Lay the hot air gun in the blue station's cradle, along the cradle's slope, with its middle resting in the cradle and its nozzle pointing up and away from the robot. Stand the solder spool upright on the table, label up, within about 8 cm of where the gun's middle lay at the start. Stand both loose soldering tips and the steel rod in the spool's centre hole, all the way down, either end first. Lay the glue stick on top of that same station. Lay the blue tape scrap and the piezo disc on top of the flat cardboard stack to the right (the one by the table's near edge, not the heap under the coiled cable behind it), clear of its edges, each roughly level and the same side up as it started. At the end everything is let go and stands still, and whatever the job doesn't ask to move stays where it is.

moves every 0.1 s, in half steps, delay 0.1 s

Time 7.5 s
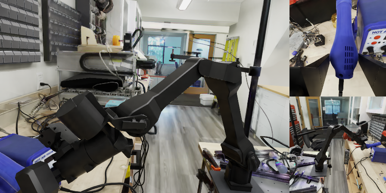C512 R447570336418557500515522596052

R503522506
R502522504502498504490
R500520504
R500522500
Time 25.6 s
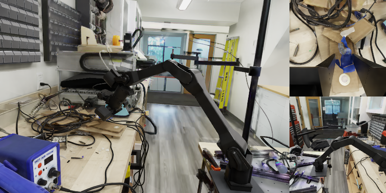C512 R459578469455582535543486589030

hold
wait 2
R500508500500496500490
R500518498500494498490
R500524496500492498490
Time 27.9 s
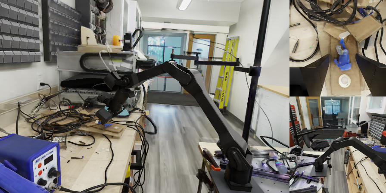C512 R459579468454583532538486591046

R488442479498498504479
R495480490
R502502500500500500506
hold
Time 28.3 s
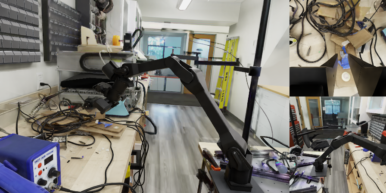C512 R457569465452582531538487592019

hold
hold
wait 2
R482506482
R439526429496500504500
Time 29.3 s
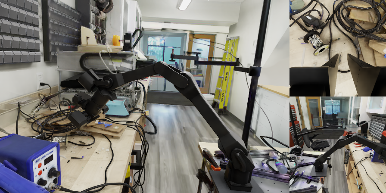C512 R434580429444578527536494593017

R452536366495500511500
R483518445
R497502492
R502498504
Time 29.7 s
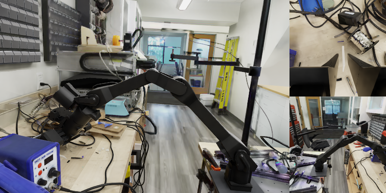C512 R428585412440576526537498593017

R502500502
hold
hold
hold
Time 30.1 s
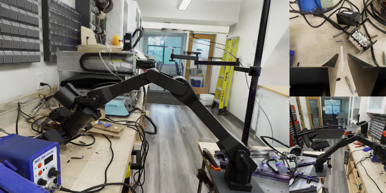C512 R428585412440576526537498593017

R500510500
R498516500
R498512500
R498514500
R498516502
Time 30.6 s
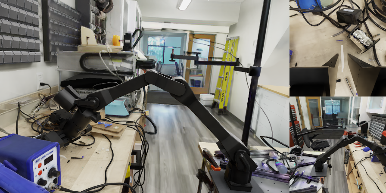C512 R428587412440576526537498593017

R498514500
R500518500
R500514500
R500514500500502500500
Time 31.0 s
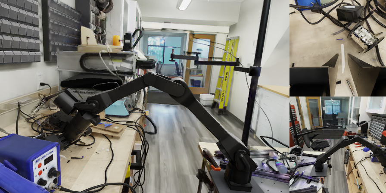C512 R428590412440576526537498593017

R500510502
R500510500
R500508500
R500512500
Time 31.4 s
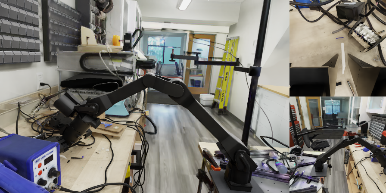C512 R428591412440576526537498593017

R500510502
R500510500
R500510502
R500512500
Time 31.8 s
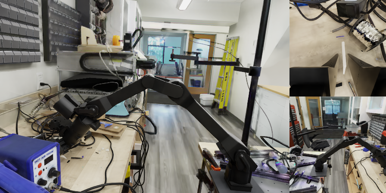C512 R428593412440576526537498593017

R502512500
R500510500
R500510500
R500510502
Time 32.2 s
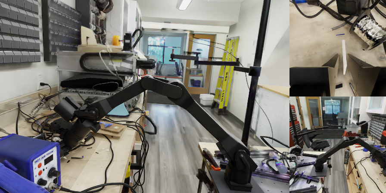C512 R428595412440576526537498593017

R500512500
R502510500
R502508500
R504508500
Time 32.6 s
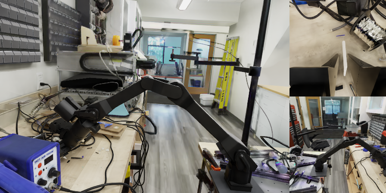C512 R427595412439575526538498593017

R504510502
R504510500
R502508500
R502508500
R502508500
R502504500500500498482
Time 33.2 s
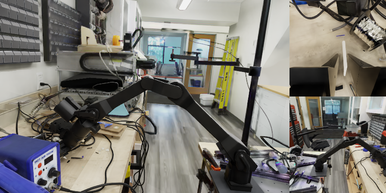C512 R427595412439575526538498593017

R502500502500500498482
R502476502498500498494
R502448504
R502414500500496500500
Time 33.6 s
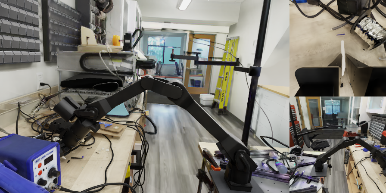C512 R428593412442577526538497593004

R499386494500492504500
R500376480500486504496
R503376470500480502496
R506390451500472502496
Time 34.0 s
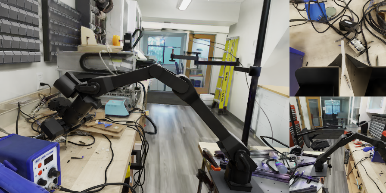C512 R428570409439576521530498595004

R508402435500468504496
R509418421500466504496
R508426415502464504496
R505454447500478504496
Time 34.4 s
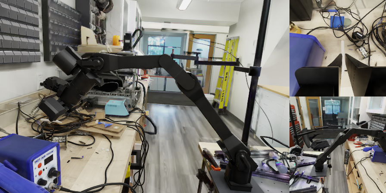C512 R429554395435575506507499600004

R503480484500492502496
R500496502
R500496502
R500494498
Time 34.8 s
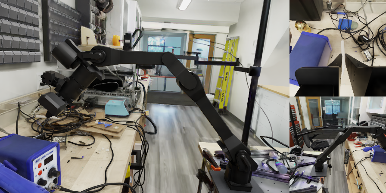C512 R429552393434575503503499600004

R500496500
R500494500
R500496500
hold
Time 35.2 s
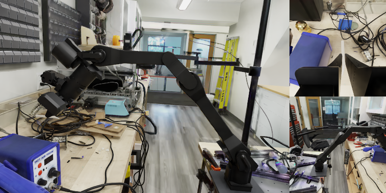C512 R429551393434575503503499600004

hold
hold
hold
R497504464
R494514386
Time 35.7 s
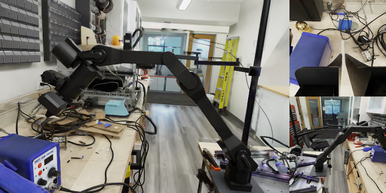C512 R429551391434575503503499600004

R498520325500496500496
R506520343
R505508425
R501502490
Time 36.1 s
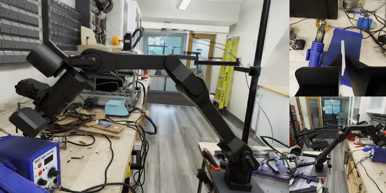C512 R430554364434575501500499600004

R499498506
hold
hold
hold
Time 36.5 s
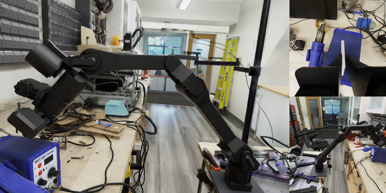C512 R429554364434575502502498600004

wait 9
R500504502
R500512500
R500516500
R500516500
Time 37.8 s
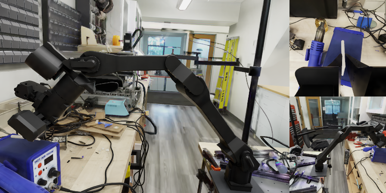C512 R430557364434575502501498600004

R500518500
R500524500
R502518500500500500517
R500506500500500500517
